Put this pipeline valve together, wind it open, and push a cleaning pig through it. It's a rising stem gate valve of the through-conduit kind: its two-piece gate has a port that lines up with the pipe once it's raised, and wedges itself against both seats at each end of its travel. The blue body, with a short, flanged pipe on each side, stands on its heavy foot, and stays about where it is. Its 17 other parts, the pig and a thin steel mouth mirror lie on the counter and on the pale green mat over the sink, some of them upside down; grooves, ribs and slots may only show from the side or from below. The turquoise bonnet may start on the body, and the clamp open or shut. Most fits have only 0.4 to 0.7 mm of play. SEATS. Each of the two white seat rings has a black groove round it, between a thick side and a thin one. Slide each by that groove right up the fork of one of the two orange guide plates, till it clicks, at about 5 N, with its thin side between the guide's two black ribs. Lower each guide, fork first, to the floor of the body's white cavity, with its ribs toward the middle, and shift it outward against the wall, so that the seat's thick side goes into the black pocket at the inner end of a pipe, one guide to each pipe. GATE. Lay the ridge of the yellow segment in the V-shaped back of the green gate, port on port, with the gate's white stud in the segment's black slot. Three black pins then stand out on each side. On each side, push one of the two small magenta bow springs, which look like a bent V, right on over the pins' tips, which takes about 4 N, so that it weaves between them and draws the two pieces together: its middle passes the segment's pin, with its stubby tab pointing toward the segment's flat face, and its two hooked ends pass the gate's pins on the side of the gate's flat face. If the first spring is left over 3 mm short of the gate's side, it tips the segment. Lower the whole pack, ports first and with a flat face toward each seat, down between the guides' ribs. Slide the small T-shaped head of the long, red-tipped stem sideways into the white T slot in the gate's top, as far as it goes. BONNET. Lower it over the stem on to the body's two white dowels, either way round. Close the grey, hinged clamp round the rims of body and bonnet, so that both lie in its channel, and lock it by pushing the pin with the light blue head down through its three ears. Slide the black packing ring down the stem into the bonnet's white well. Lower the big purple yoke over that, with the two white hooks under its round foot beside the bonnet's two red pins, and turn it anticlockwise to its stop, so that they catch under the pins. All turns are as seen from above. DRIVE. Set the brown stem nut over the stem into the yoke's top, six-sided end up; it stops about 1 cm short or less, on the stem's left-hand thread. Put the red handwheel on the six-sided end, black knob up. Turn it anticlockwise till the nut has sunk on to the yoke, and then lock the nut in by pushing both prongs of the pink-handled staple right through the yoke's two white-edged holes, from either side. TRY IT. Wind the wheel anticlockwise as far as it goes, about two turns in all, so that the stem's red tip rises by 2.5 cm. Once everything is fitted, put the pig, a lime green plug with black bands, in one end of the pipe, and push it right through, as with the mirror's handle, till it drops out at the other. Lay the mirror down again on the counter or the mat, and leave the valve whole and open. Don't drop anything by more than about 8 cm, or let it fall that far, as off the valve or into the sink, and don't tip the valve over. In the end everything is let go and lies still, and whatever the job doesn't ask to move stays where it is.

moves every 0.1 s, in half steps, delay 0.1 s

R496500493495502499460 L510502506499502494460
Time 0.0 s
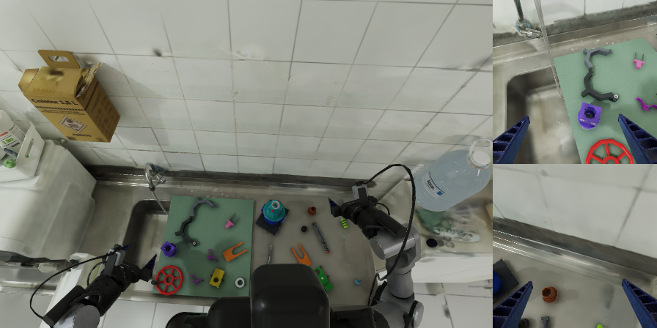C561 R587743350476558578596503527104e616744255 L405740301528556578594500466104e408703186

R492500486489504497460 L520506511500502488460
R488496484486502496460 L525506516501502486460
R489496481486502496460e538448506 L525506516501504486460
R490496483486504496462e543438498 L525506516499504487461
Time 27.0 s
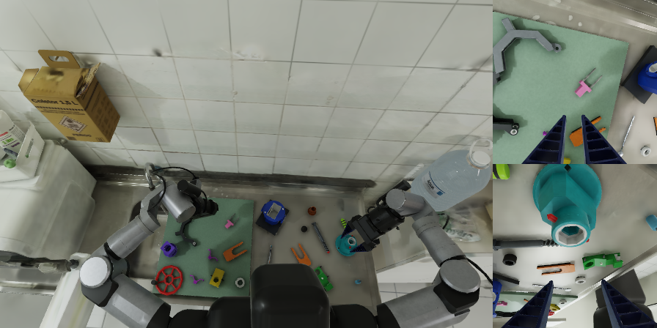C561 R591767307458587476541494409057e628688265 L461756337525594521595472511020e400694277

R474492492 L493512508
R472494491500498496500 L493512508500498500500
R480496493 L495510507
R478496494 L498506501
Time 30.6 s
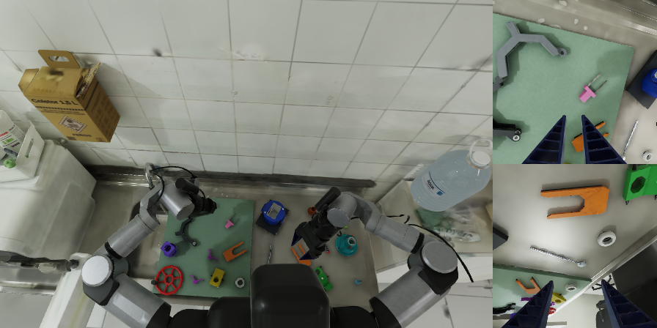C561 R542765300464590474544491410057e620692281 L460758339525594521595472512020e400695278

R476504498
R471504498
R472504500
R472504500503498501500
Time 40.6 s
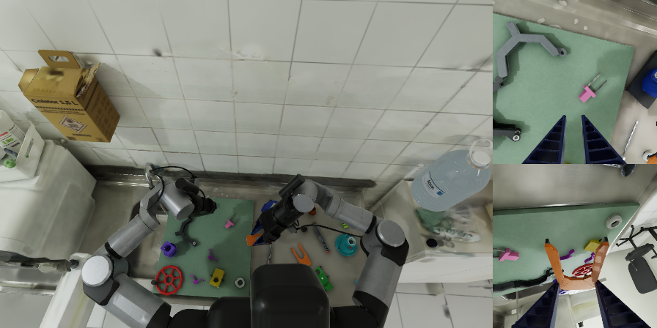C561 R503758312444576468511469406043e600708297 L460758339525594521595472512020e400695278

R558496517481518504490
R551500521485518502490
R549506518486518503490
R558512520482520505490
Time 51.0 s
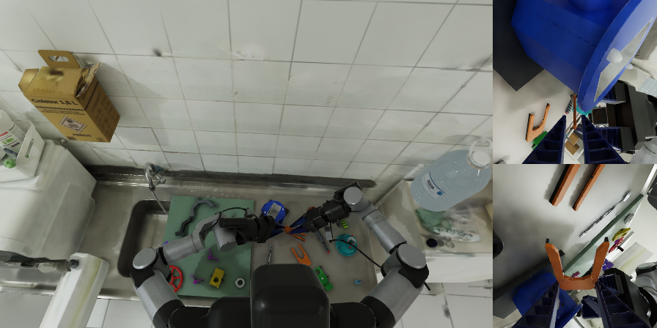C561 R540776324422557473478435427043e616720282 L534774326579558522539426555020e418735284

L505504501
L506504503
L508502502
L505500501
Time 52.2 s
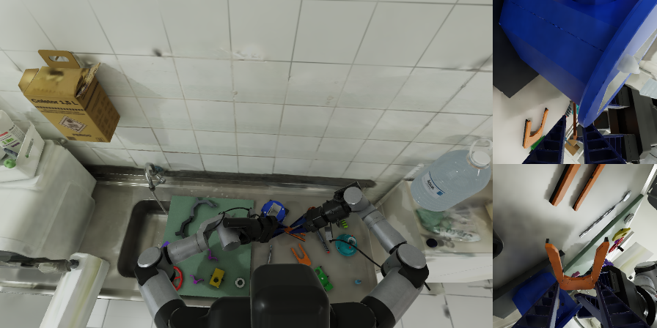C561 R540776324422557473478435427043e616720282 L537776327579558522539426555020e421736285

L501500502500500500480
L500500500500500500492
hold
hold
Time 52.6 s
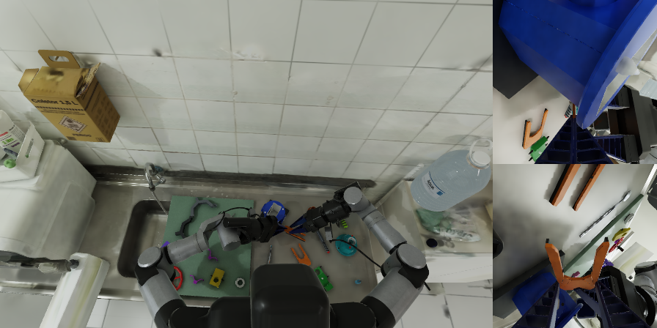C561 R540776324422557473478435427043e616720282 L537776327579558522539426555003e421736285

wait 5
R500500500500502500514
R500500500500502500510
R500500500500500500508
hold
hold
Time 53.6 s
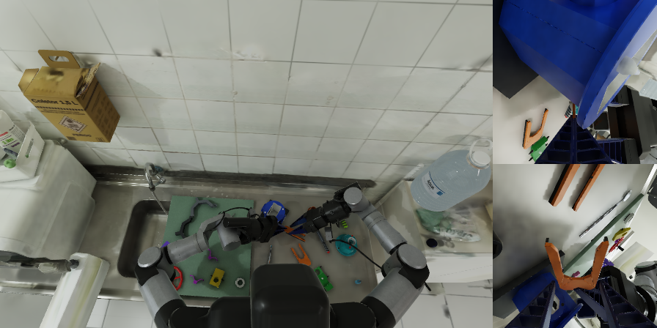C561 R540776324422557473477435427052e616720281 L537776327579558522539426555003e421736285

hold
R509492504
R521482509
R534474515
R539470517
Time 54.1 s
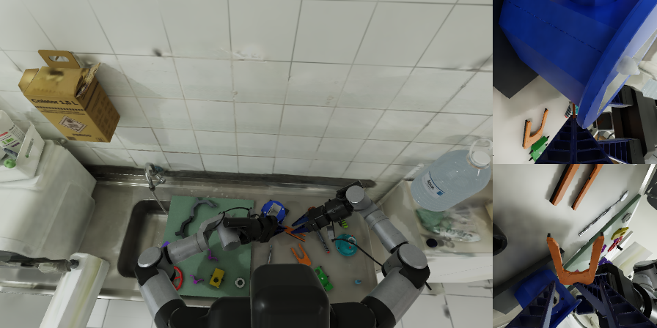C561 R543773325422557473478435427052e616718282 L537776327579558522539426555003e421736285

R525482511
R508494507
hold
hold
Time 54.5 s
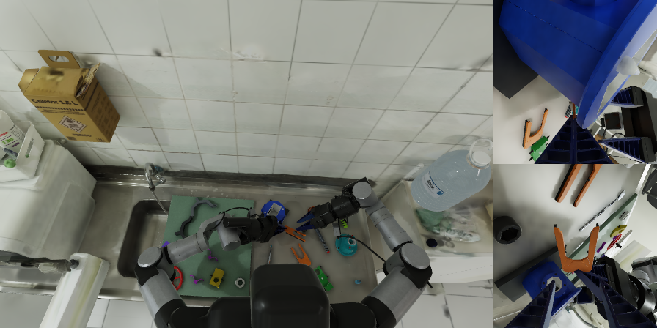C561 R546771327422557473477435427052e616717282 L537776327579558522539426555003e421736285

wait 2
L494496490503502505498
L491492480503504510498
L489488476504504511498
L488486479504504511498
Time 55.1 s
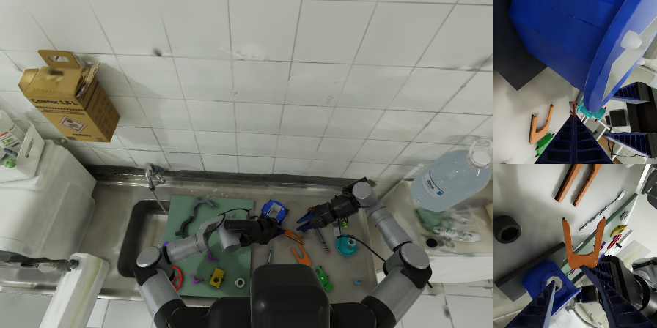C561 R546771327422557473477435427052e616717282 L535775323576562521544428553003e420735285

L488488479503504510498
L485486486504504511498
L480484489505504513498
L479480491505504513498
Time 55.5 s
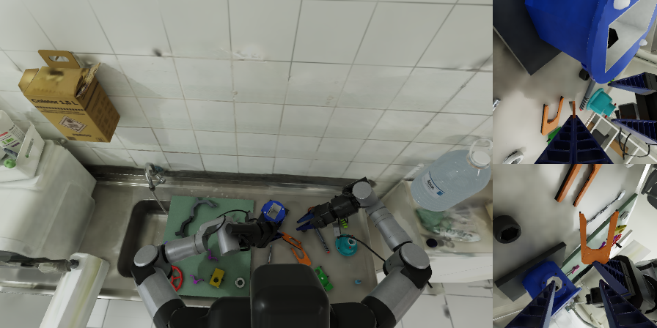C561 R546771327422557473477435427052e616717282 L532773319571568520552431550003e419732286

L478482490505504513498
L482484492504504511498
R493500492503496498500 L480486498504504511498
R485502486507492496500 L475484505504504511498
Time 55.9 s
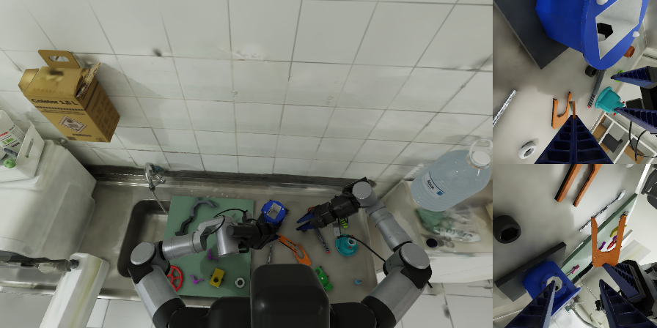C561 R546771326423557473478436427052e616717282 L527770317565574520560435547003e418727288

R483504482510488497500 L474484508504504511498
R482504480510488497500 L474484508503502512498
R483504482510490494500 L473484506503504514498
R490502490507494496500 L483488507504502507498
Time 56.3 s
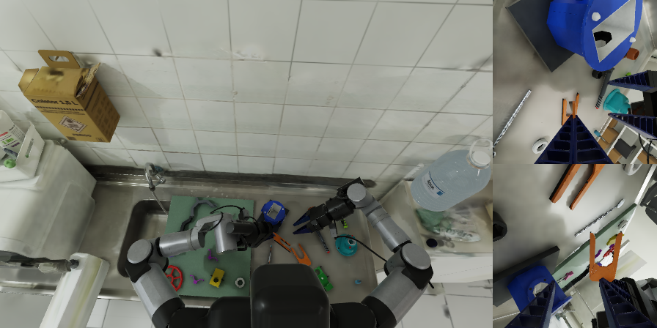C561 R542771322427561471482442421052e617716282 L522768318558579519567440544003e417722290

R490500490505494497500 L486490512503502505498
R488502486505492497500 L481492515502502508498
R485500486507492496500 L476488523503502510498
R485500486507492496500 L475490521503502510498
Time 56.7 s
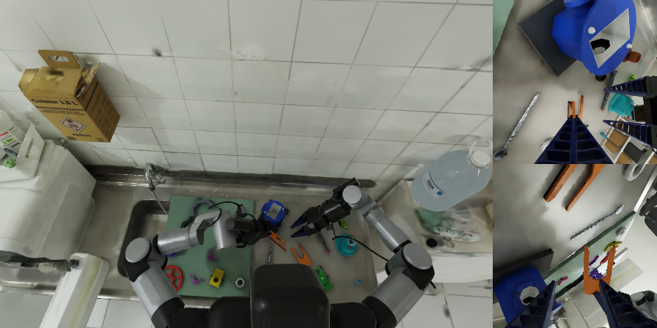C561 R539771320429564470486445418052e617715282 L519766320555581519571443541003e417719291

R484500484508492498500 L476490523503500510498
R485502486508492498500 L475488521502502511498
R489502488507494496500 L480488518502502508498
R488500486507494496500 L482490522503500505498
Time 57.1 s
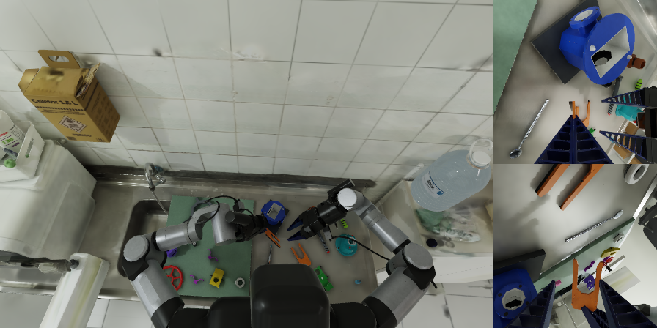C561 R536771317432566469489450414052e618714282 L514764324549585520575447539003e417716292

R485500486507492496500 L481494523502502508498
R484500484507490496500 L479494528501500509498
R481500483507492496500 L481492527502500508498
R481500483508492498500 L483492526501502506498
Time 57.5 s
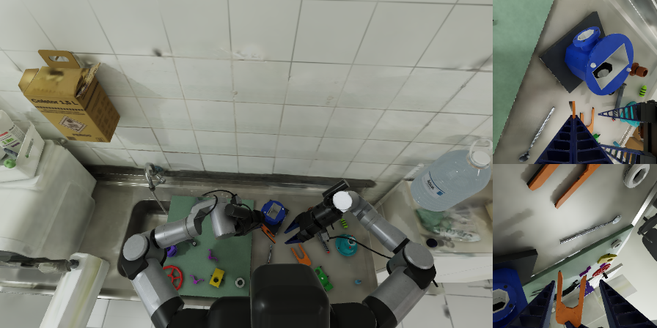C561 R532771314435570469493454411052e617713282 L510764328545587520579451538003e418713293

R483500482508492498500 L483492526501502506498
R485500486507492496500 L483494523501500506498
R484500484507492496500 L487494521501502506498
R481500483508492498500 L489496525501502506498
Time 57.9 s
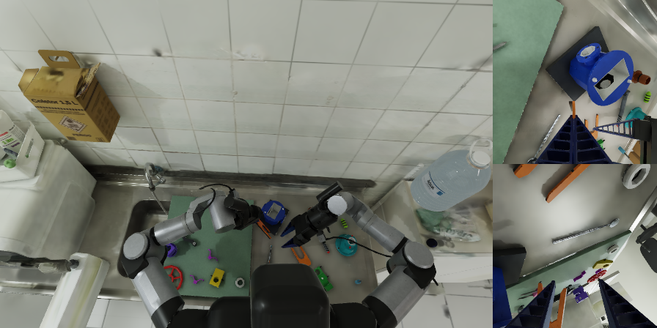C561 R529771311439573469498459409052e617713283 L506763332541589520581454536003e419712294

R480500481508492498500 L488496528501500506498
R478500482508492498500 L488496528500502507498
R477498481507490496500 L486496529500502507498
R479498480507490496500 L486496529
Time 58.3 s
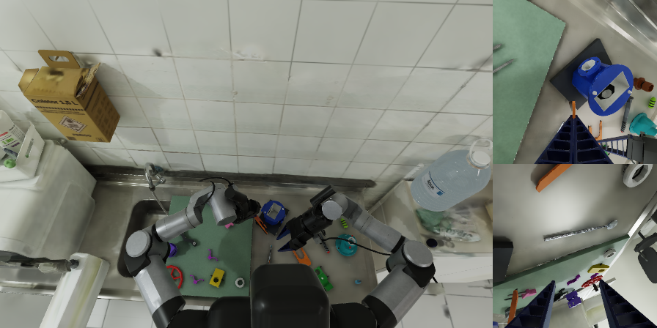C561 R525771307442575469502463407052e616712284 L504762338537591520584458535003e421710296

R485500486506492499500 L489498520500500504498
R485502486506494499500 L492498518
R481502483508492498500 L496498516502502503498
R476500479508490498500 L492500518
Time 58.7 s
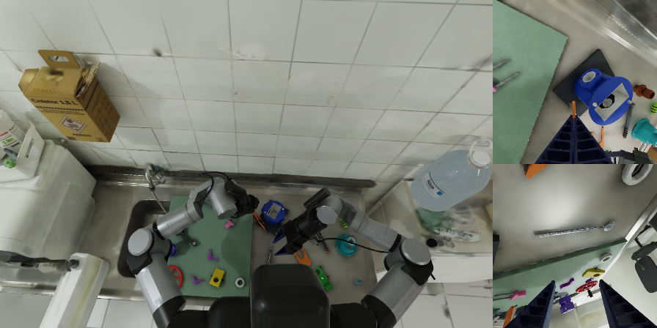C561 R521771303445578469507468406052e615711285 L502762342535592520585460534003e423710297

R477500481507492496500 L493500520500500504498
R477500481509492495500 L493500520
R477500481510490497500e487508510 L495498519500502504498
R485500486506492499500e491510505 L494498513
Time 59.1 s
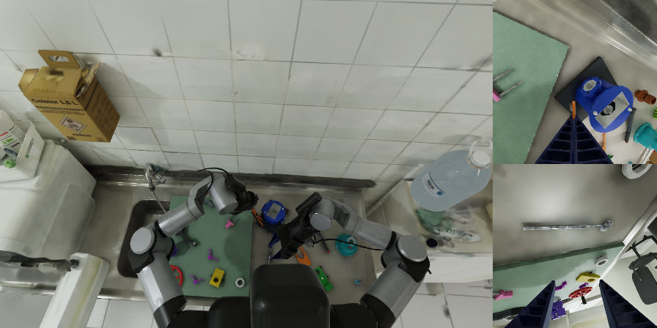C561 R517771300449581470513473405052e613711288 L501762345533592520587462533003e424709298

R485500486504494500500 L499498505
R482502485508494498500
R477502481508490498500
R477502481508490498500
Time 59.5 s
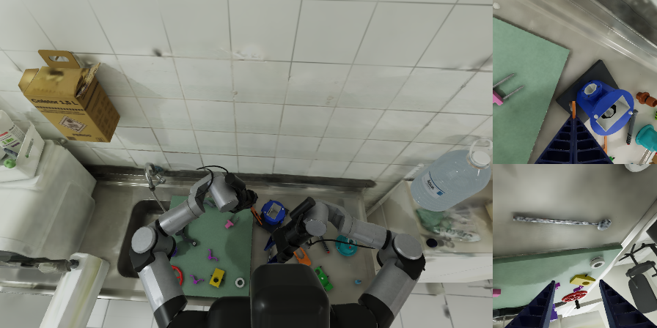C561 R513771296452583471517477404052e610712290 L500762346532593520587463533003e425709298

R479502480508492498500
R479500480508490498500
R485500486505492497500
R484504488505494497500
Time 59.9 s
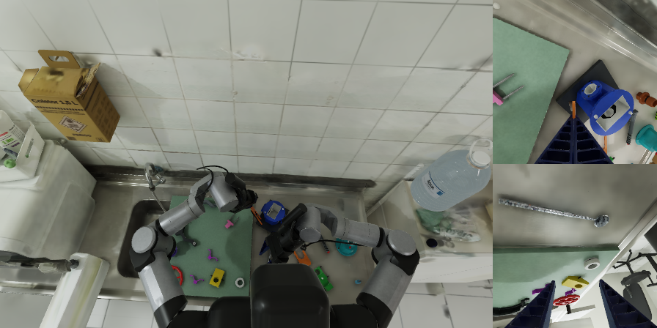C561 R509771293455585472523481405052e606712292 L500762346532593520587463533003e425709298

R482506485508492498500
R479504480508490498500
R477504481510492497500
R477506481510492497500
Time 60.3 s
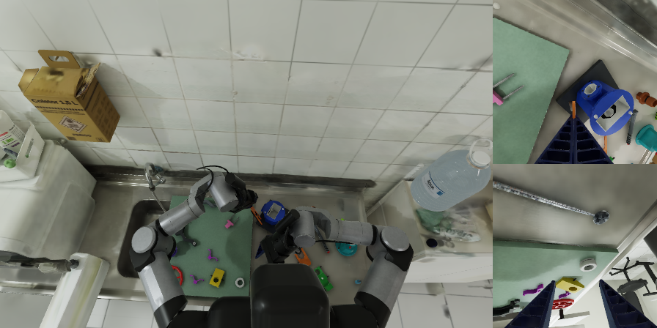C561 R505773289459587475527486405052e602712295 L500762346532593520587463533003e425709298

R479504480508490498500
R486502487503494498500
R487506489505494497500
R483510487508492498500
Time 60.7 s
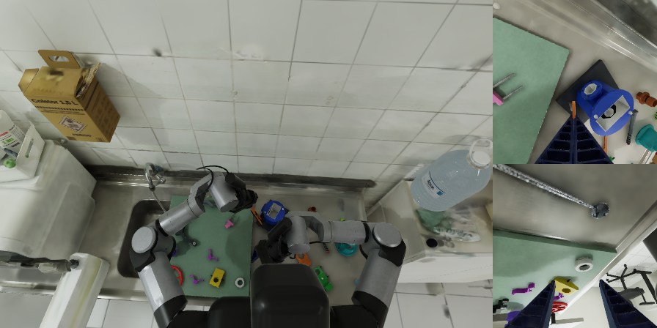C561 R501774286461589477532489406052e597712298 L500762346532593520587463533003e425709298

R481508483508490498500
R484506484507492496500
R486506487508492498500
R487506489506492499500e479510507
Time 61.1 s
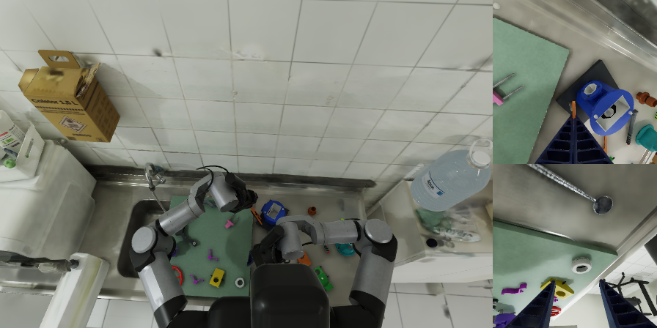C561 R498775283464591479538494408052e592713301 L500762346532593520587463533003e425709298

R487506489503494498500
R488504491503496498500
R490506494504498500500
R492506493504496500500
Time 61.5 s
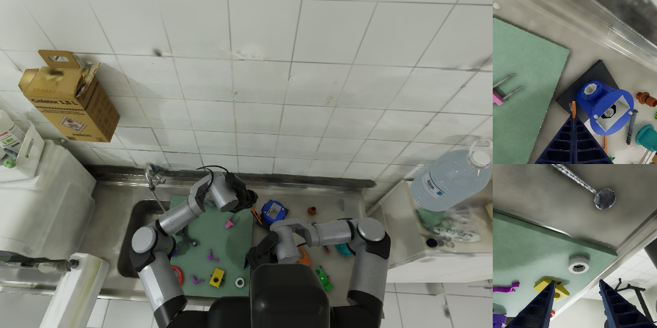C561 R496776281466592480541496409052e588714302 L500762346532593520587463533003e425709298

R492506493503496498500
R493504495503496498500
R494504497
R494504497504498500500
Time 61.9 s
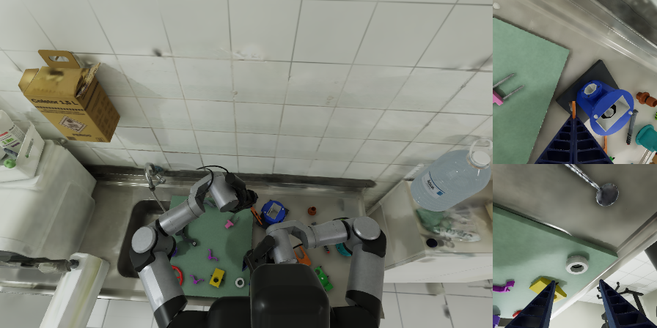C561 R494777280468593481544497410052e585714303 L500762346532593520587463533003e425709298

R494504497
R495504496
R496504498502498499500
R494504497
